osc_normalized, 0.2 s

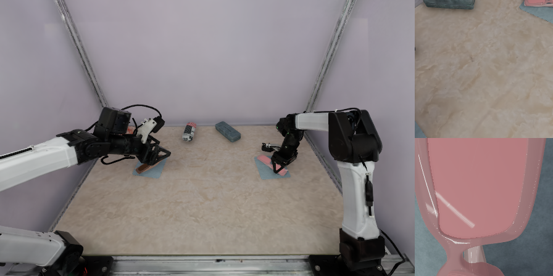R 387 -320 22, -13 14 -98, 63 -75 -20, 55. L 301 164 234, 52 -62 -59, -76 -64 0, 69. Camera -169 -4 667, 77 1 -64, 0 -100 -2

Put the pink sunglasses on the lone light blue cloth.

[0.015, -0.025, 0.199, -0.001, 0.007, -0.002, -0.26, 0.000, 0.000, 0.000, 0.000, 0.000, 0.000, -0.47]
